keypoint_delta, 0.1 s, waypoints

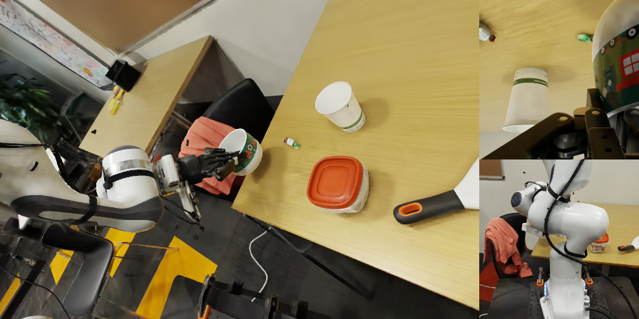R -402 454 474, 66 65 37, -49 0 87, 9. Camera 585, -53 59 61, 75 67 0

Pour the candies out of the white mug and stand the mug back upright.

R501494499496499510504499493
